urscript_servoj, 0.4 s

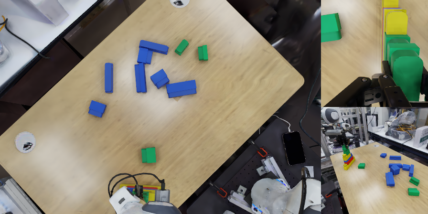R joints 18 0 24 -128 -1 130 1, 391 355 207, 0 0 -100, -66 75 0, 31. Camera 520 119 1339, 5 -5 -100, -71 -70 0
servoj([0.3154, 0.0083, 0.4216, -2.2328, -0.0093, 2.2624, 0.0137])
rq_move(166)

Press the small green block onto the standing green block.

servoj([0.3151, 0.0161, 0.4193, -2.2499, -0.0127, 2.2901, 0.0103])
rq_move(254)
